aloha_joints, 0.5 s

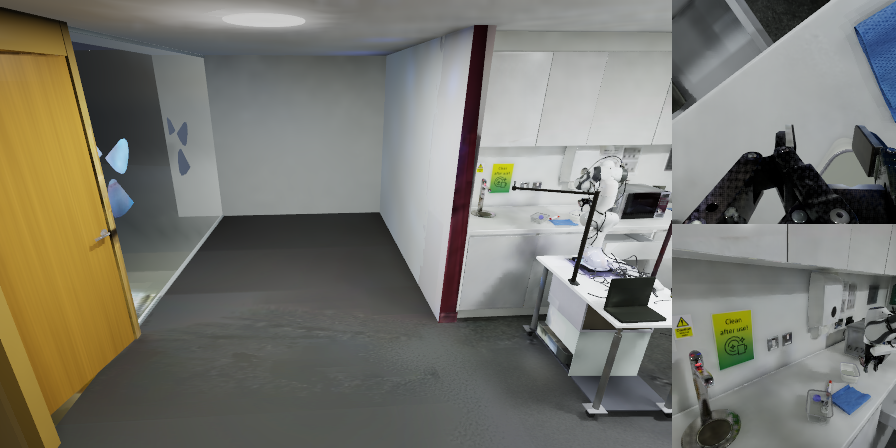R joints 0 -3 -24 -128 -9 126 13, 467 -227 117, -3 -12 -99, 52 85 -12, 49. Camera -2469 1889 1141, 93 0 -36, 0 -100 0
[0.008, -0.057, -0.414, -2.239, -0.158, 2.203, 0.231, 0.57]

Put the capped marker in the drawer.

[0.117, 0.140, -0.299, -2.007, 0.058, 2.141, 0.777, 0.57]
